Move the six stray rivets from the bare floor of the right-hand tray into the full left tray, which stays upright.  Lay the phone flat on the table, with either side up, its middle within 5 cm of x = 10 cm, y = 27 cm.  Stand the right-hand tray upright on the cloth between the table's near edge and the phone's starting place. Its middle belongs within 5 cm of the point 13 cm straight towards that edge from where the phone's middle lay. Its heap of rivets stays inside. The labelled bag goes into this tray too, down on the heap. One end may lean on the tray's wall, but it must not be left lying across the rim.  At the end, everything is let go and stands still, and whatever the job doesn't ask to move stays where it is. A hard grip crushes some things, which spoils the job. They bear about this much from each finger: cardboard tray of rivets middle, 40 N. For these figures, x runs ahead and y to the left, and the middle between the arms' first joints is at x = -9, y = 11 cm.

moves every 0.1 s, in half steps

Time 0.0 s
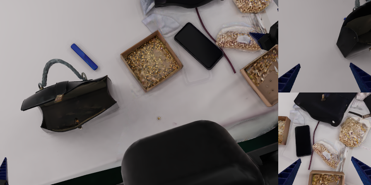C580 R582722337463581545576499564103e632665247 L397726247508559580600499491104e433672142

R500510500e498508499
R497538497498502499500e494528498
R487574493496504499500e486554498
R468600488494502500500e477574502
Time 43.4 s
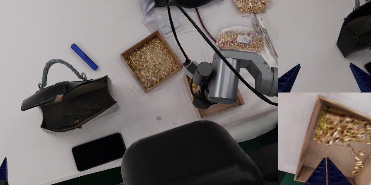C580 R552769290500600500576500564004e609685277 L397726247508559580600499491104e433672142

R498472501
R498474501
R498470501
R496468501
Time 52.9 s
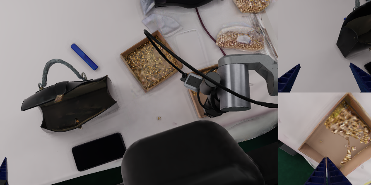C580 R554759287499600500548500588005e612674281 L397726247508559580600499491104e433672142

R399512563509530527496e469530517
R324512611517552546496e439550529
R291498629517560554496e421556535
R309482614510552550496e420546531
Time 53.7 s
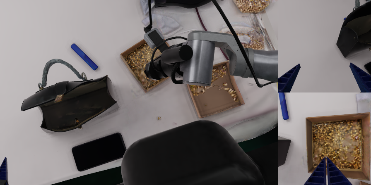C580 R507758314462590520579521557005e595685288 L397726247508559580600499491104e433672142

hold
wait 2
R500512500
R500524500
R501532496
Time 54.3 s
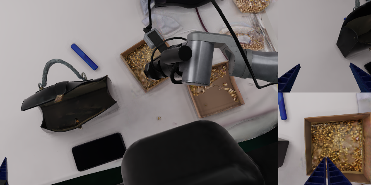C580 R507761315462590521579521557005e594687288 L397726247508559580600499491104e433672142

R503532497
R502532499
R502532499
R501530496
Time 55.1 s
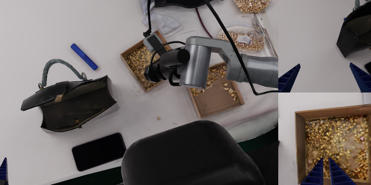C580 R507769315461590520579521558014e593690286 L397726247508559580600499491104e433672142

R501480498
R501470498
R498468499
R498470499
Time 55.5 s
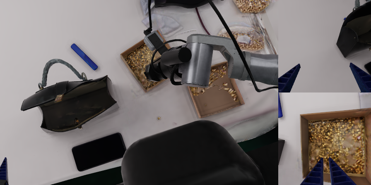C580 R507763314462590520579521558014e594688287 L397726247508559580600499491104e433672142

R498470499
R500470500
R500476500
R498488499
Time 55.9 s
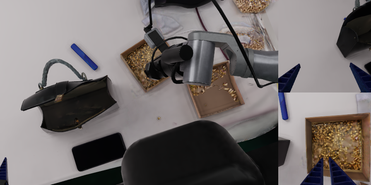C580 R507758315461590521579521558014e595686288 L397726247508559580600499491104e433672142

hold
hold
hold
R525504484495504495500e513494497
R589514443482516481500e540478490
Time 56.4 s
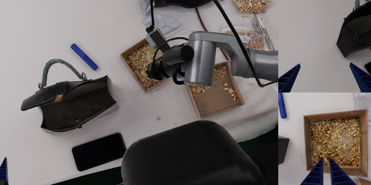C580 R512759312466592519582520554014e597684288 L397726247508559580600499491104e433672142

R660520395470528465500e568458478
R693510368466530454500e575446472
R680494373470526455500e565446473
R620488411481516470500e542462480
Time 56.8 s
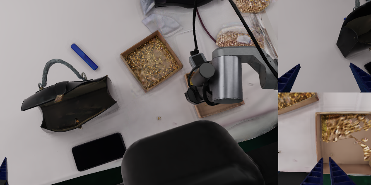C580 R548760288497600502595502532014e610675283 L397726247508559580600499491104e433672142

R547494461493506488500e517484490
R509498490
hold
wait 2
R498528501e497514495
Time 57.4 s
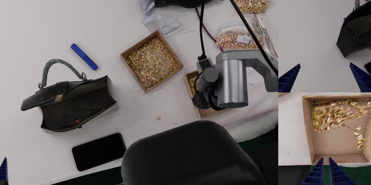C580 R551760285500600500595500531014e611674282 L397726247508559580600499491104e433672142

R498580501e489542487
R503594495e490548483
R509550490e497524489
R505514497
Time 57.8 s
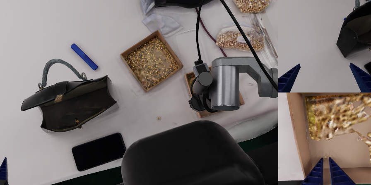C580 R551772285500600500595500531014e610680280 L397726247508559580600499491104e433672142

hold
hold
hold
R501504498
R498506499
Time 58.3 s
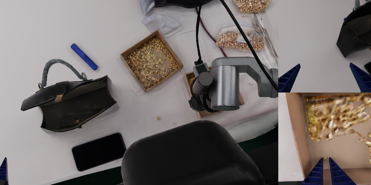C580 R551773285500600500595500531014e610680280 L397726247508559580600499491104e433672142

R499504498500500500487
R500502500500500500487
R504502501
R504502501
R504502501
R504502501
R504490501
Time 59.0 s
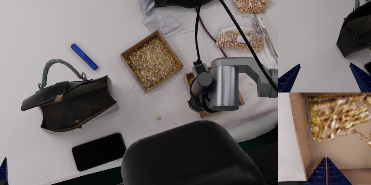C580 R551773285500600500595500531004e609680280 L397726247508559580600499491104e433672142

R504478501
R500470500
R498468501
R498472501
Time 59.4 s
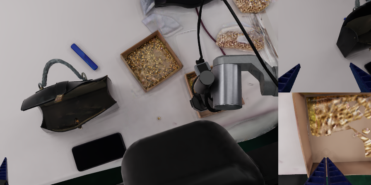C580 R551768285500600500595500531004e610677281 L397726247508559580600499491104e433672142

R498472501
R498470501
R495468503
R496468501
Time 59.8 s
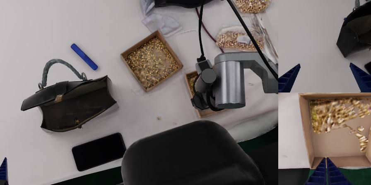C580 R551762285500600500595500531004e611675282 L397726247508559580600499491104e433672142

R498474501
R498486501
R498494501
R498496499
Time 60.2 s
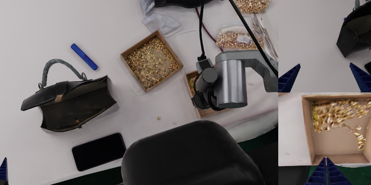C580 R551760285500600500595500531004e611673283 L397726247508559580600499491104e433672142

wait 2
R475502525507502506497e492502506
R413508581520506520497e467514524
R346506638533508533497e435524543
R315492663539506539497e416522553
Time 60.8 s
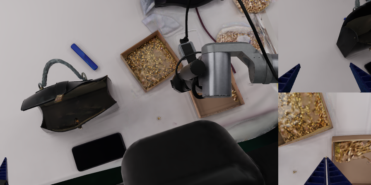C580 R533760301486598514596509528004e604676288 L397726247508559580600499491104e433672142

R328476643536502536497e418514547
R386476590525500523497e442504530
R456490536510500509497e474500512
R492500506
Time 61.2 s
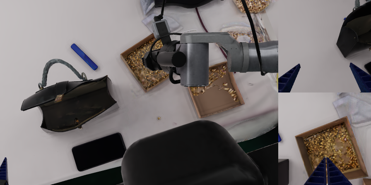C580 R508756321469590532593521530004e592678294 L397726247508559580600499491104e433672142

hold
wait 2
R500514500
R500526500
R502532499
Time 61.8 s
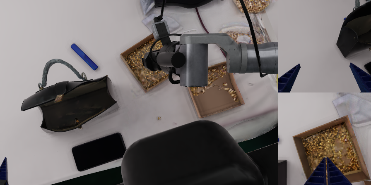C580 R508759321469590532593521530004e592679294 L397726247508559580600499491104e433672142

R502530499
R501530498
R501532498
R502532499
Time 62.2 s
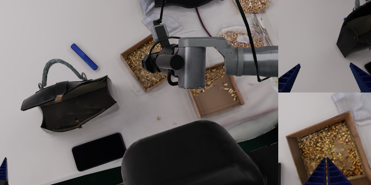C580 R508765321469590532593521530004e591682293 L397726247508559580600499491104e433672142

R502530499
R501522498500500500514
R501512498500500500507
R502494499
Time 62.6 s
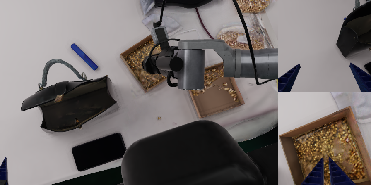C580 R508769321469590532593521530012e590684292 L397726247508559580600499491104e433672142

R501480498
R498470499
R498468501
R499478502
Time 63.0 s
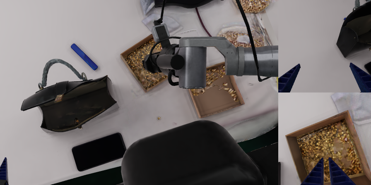C580 R508764321469590532593521530012e591681293 L397726247508559580600499491104e433672142

R498478499
R499472498
R498468501
R498470501
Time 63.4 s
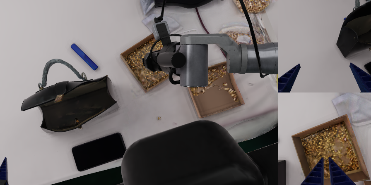C580 R508759321469590531593521530012e592679294 L397726247508559580600499491104e433672142

R498478499
R498490499
hold
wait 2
R526502494492510498500e514498493
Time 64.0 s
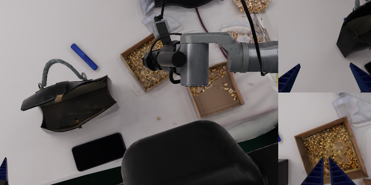C580 R508757321469590532593521530012e592678294 L397726247508559580600499491104e433672142

R595512477474538495500e555492473
R670520451459566489500e597482447
R710512424453578484500e614464428
R704494406456576480500e605448424
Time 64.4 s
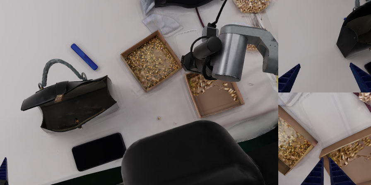C580 R545759309489599512596513476012e611673283 L397726247508559580600499491104e433672142

R666480411466562479500e579444436
R601480437479536484500e544460460
R538490475491512494500e516484486
R506498493
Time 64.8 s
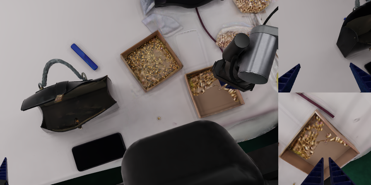C580 R563756298500600500588500453012e620665275 L397726247508559580600499491104e433672142

hold
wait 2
R499534502e494524498
R499598502e483564494
R502614492e480570491
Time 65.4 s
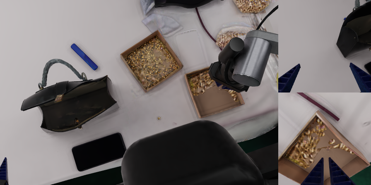C580 R562765300499600502589501454012e618671275 L397726247508559580600499491104e433672142

R505562489e489536493
R502514499
hold
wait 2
R500504500
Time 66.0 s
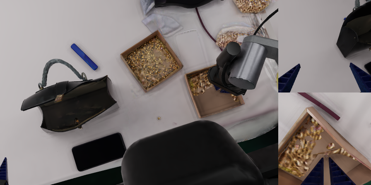C580 R563773298500600500588500453012e617676274 L397726247508559580600499491104e433672142

R502506501
R502504501500500500488
R502502499500500500488
R505502497
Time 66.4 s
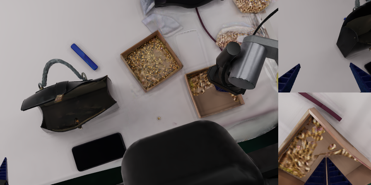C580 R562773298499600501588501453004e617676274 L397726247508559580600499491104e433672142

R503502497
R503502497
R503490497
R502478499
R498470501
R495468505
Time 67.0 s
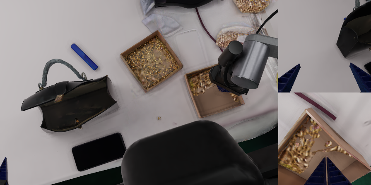C580 R564770298500600500588500453004e618674274 L397726247508559580600499491104e433672142

R495472503
R493472504
R493470502
R495468505
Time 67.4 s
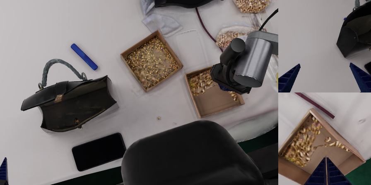C580 R563764298500600500588500453004e619670275 L397726247508559580600499491104e433672142

R495468505
R495470505
R493482502
R495494503
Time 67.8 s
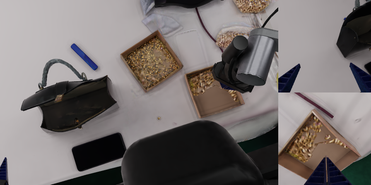C580 R563760298500600500588500453004e620667275 L397726247508559580600499491104e433672142

R495498503
R495498503
R495496503
R495496503
R496498501
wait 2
R485502511501498502497e494506507
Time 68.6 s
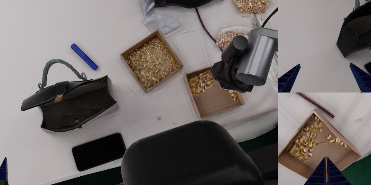C580 R562759298499600500589501454004e619668276 L397726247508559580600499491104e433672142

R451506537508490508497e476522521
R408510567515480514497e455538540
R370508586520472518497e430544556
R347500595525466517497e411540566
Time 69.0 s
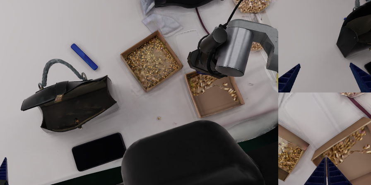C580 R540761313487599511594515471004e608675284 L397726247508559580600499491104e433672142

R339490588528462513497e398528566
R348482574527462509497e398514558
R379480553521468506497e414502546
R427486533514480502497e448496526
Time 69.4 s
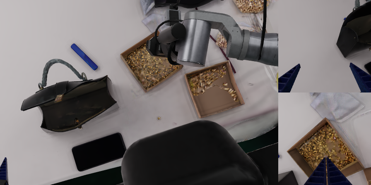C580 R511757326476594523597525498004e590678295 L397726247508559580600499491104e433672142

R476496514506494500497e479498509
R499502504
R504502501
R504502501
R504502501
hold
R502514501
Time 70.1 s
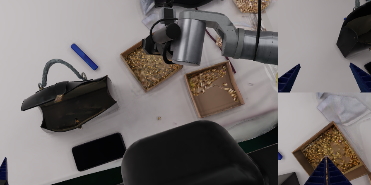C580 R509757327476594525597525500004e588678296 L397726247508559580600499491104e433672142

R502526501
R501530498
R501530498
R501530498
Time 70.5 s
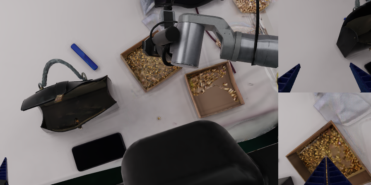C580 R510762327476594525597525500004e587680295 L397726247508559580600499491104e433672142

R501530498
R501530498
R501530498
R501518498
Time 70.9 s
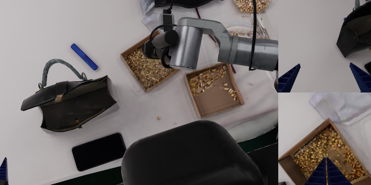C580 R510768327476594525597525500004e586683294 L397726247508559580600499491104e433672142

R501508498500498500514
R500506500500498500510
R500494500500500500506
R500478500
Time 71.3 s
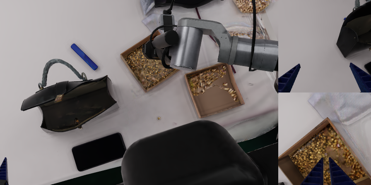C580 R510769327476594525597524500013e586684294 L397726247508559580600499491104e433672142

R498470499
R496468501
R496478499
R498476501
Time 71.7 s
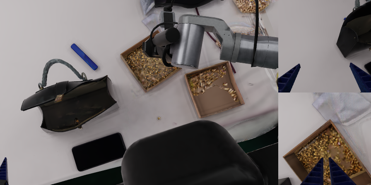C580 R510763327476594525597525500013e587681295 L397726247508559580600499491104e433672142

R498472499
R496468501
R498468499
R498476499
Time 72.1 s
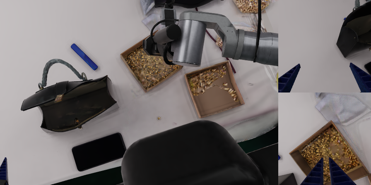C580 R510758327476594525597525500013e588678296 L397726247508559580600499491104e433672142

R498476501500500500540
R498472499500500500540
R498480501500500500540
R496494499500498500540
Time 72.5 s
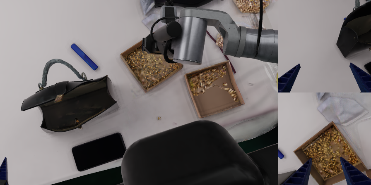C580 R510754327476594524597524500067e588677296 L397726247508559580600499491104e433672142

R498498499500500500540
R498498501500500500525
R498498501500500500509
hold
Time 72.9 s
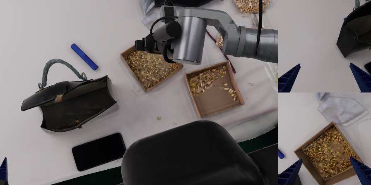C580 R510754327476594524597524500099e588676296 L397726247508559580600499491104e433672142

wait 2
R509502504498506499500e504500499
R534508519494524498500e511500497
R573518536489548495500e521498491
R608524547486568492500e528498489
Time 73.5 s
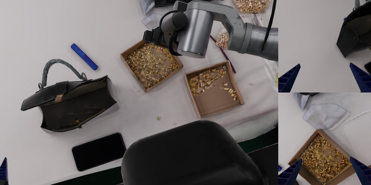C580 R520756332484596524594522474099e591676295 L397726247508559580600499491104e433672142

R630526548484584492500e533498484
R649526545482594491500e538496483
R662522536482600489500e538494481
R665516526484602490500e538492481
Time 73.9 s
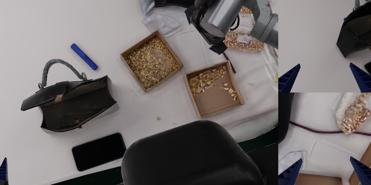C580 R551760341505599514554509417099e598675292 L397726247508559580600499491104e433672142

R656510514488596491500e536492480
R642506502490588489500e534492482
R617502493492574492500e527492484
R589500492494556492500e520492489
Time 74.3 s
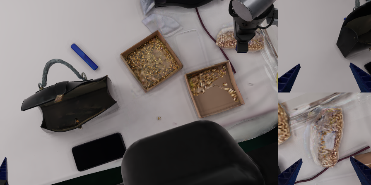C580 R578761341516599501497501400099e605673289 L397726247508559580600499491104e433672142

R555500496497534495500e512496493
R521500497498512499500e505498495
R507500498
hold
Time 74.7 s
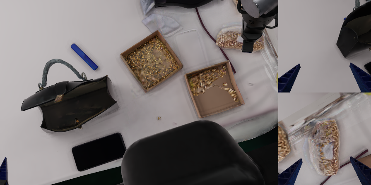C580 R583761340517599498488500401099e605673288 L397726247508559580600499491104e433672142

hold
hold
R499526502e492512500
R497572503e475536502
R496582499500498500500e471542501
